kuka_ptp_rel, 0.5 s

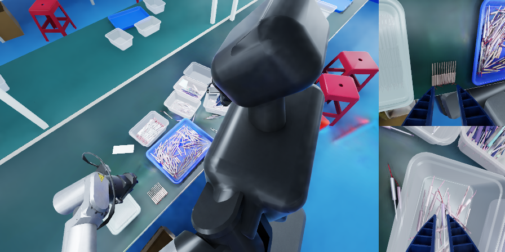R joints 9 -97 45 -126 165 -31 140, 202 -405 56, 35 -1 -94, 44 -88 17, 14. L joints -54 75 -59 -103 -83 -68 -114, 335 213 151, -6 -32 -94, -20 -92 33, 29. Camera 62 257 917, 22 -45 -86, -90 -44 0

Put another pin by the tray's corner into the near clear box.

R: PTP_REL {A1 -17.86, A2 2.16, A3 -5.62, A4 -9.67, A5 -31.08, A6 -22.65, A7 -14.15}
R: GRIP(13.2)
L: GRIP(29.9)
